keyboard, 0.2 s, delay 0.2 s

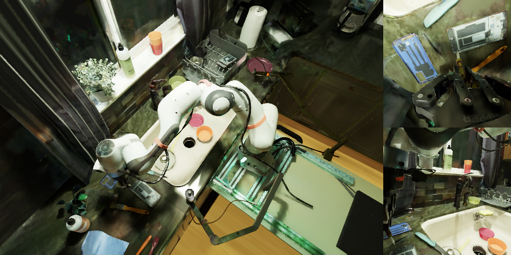R -337 1072 328, -5 100 -8, 57 -4 -82, 19. Camera 1182, 0 85 52, 100 0 0

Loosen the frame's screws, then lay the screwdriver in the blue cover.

> i1 e8 j2 x19
